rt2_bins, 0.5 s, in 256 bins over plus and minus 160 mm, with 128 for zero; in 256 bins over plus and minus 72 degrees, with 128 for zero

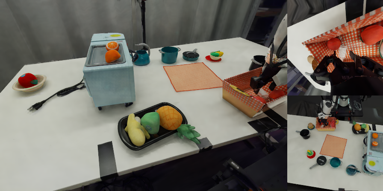R 393 -306 40, 7 -30 -95, 37 89 -26, 61. Camera 139 386 437, 72 -30 -63, -40 -91 -3

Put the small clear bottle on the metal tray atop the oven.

0 128 128 128 128 128 128 80
